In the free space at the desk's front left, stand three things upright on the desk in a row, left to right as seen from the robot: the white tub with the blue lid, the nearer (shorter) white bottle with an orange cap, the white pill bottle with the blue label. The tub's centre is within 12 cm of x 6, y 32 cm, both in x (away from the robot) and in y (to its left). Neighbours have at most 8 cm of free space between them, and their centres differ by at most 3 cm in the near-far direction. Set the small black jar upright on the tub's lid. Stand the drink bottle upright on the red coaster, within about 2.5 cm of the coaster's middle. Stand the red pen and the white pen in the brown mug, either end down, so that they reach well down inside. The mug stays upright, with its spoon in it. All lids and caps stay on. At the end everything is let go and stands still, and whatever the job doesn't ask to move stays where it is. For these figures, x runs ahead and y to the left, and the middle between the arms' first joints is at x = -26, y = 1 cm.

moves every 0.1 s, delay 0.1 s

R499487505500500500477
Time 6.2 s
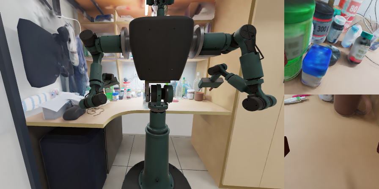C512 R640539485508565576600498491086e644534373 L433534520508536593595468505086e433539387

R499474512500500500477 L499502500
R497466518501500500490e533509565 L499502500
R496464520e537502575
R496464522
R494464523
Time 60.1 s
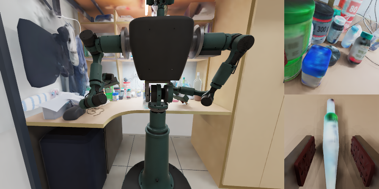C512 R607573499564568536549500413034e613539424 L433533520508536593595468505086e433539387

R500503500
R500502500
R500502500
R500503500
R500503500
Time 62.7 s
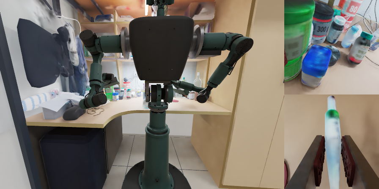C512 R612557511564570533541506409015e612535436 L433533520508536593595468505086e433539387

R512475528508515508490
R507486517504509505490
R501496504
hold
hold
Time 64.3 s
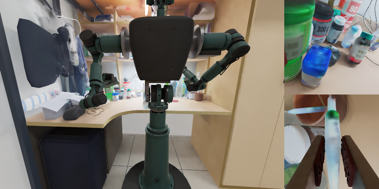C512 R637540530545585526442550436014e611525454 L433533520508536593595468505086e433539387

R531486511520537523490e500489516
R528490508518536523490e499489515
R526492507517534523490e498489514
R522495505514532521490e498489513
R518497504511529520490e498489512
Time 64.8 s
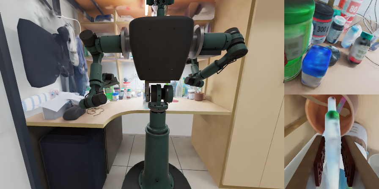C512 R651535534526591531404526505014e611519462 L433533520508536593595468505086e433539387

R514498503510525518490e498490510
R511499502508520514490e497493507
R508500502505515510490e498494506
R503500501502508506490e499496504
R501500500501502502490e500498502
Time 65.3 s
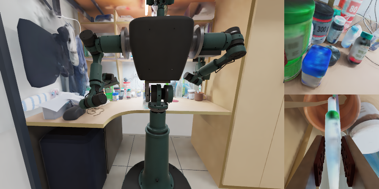C512 R656535535516592535408502538014e610516466 L433533520508536593595468505086e433539387

hold
hold
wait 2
R501520501e498508492
R500557502e495524476
R499565498e495526471
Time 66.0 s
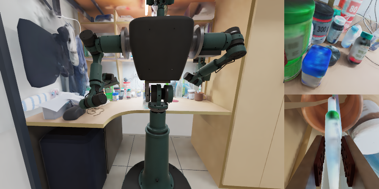C512 R657545536516592537408500540014e609518463 L433533520508536593595468505086e433539387

R499533496e497512486
R500507499
hold
hold
hold
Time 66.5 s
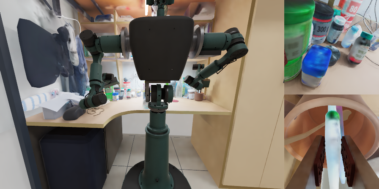C512 R657554535516592536408500539014e608523457 L433533520508536593595468505086e433539387

R500500500500500500514
R500500500500500500514
R500500500500500500508
hold
hold
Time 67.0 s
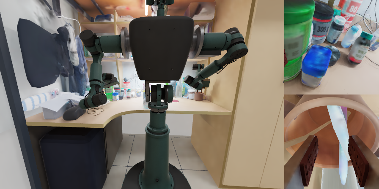C512 R657554535516592536408500539028e608523458 L433533520508536593595468505086e433539387

hold
R499488495
R497475491
R497464485
R498458479
R500460473500501500533
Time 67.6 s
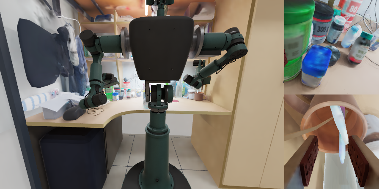C512 R656543530516592536408500540028e607521460 L433533520508536593595468505086e433539387

R501462469500501500533
R501479482500500500518
R500494497e506501500
Re505502499
hold
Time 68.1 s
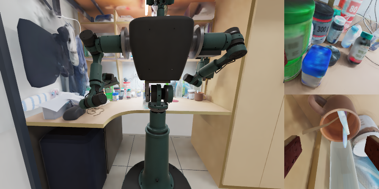C512 R656530521516592536408500540061e608518463 L433533520508536593595468505086e433540387

hold
hold
L504488504
L508475508
L513471514496493499500
L517473518491486497500
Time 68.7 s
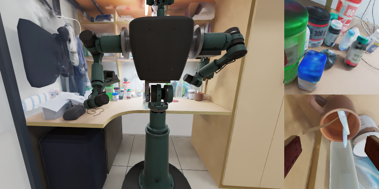C512 R656530521516592536408500540061e609519463 L436526523504539592594468510086e441540399

L520471521491485496500
L522471523491485496500
L513482514496491498500
L504494504
hold
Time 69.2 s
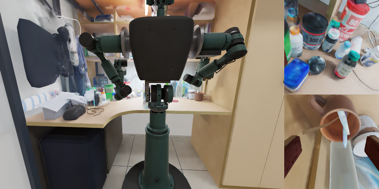C512 R656530521516592536408500540061e609519463 L444516531489550586589466531086e467537425

hold
L501502501499499500500e501499504
L503508505496497499500e501498510
L504515510492494498500e500497518
L503522514489491497500e500495525
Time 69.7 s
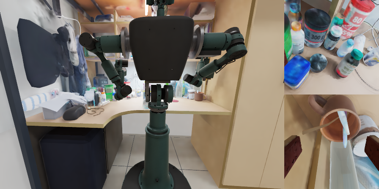C512 R656530521516592536408500540061e609519463 L444520533485555582586467538086e467536429

L501527515487487496500e499493530
L497530513485483495500e499491533
L493532510484480496500e499488535
L489530506484477496500e500486536
L487527501484475497500e500483536
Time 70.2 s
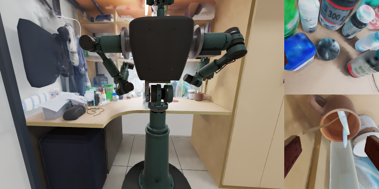C512 R656530521516592536408500540061e609519463 L442538538468578554564476573086e467531445

L486523497485474497500e500482535
L487518493486475498500e500481532
L490512491488477499500e500482527
L493507491491481500500e500485521
L495503492493486500500e500488516
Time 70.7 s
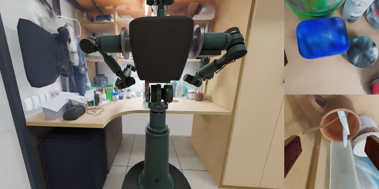C512 R656530521516592536408500540061e609519463 L436547535455588519528494596086e467523459

L498501495496493500500e500493509
Le500497503
hold
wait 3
L494511502e496503499
L483532504500499500500e488510495
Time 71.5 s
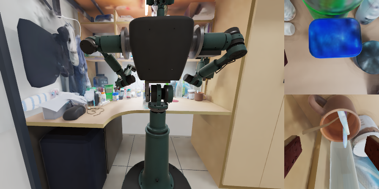C512 R656530521516592536408500540061e609519463 L435548533454588510519499598086e466521462

L481536502e486512494
L491517500e493506497
L498504500
hold
hold
